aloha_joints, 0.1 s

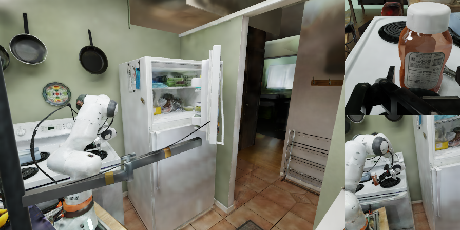R joints 23 31 27 -111 50 96 41, 152 512 71, -92 27 -29, 29 96 -2, 86. Camera -257 -764 587, 77 60 -20, 62 -79 0
[0.402, 0.543, 0.479, -1.939, 0.865, 1.669, 0.719, 0.98]

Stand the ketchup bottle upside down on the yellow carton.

[0.427, 0.514, 0.499, -2.016, 0.918, 1.762, 0.687, 0.98]
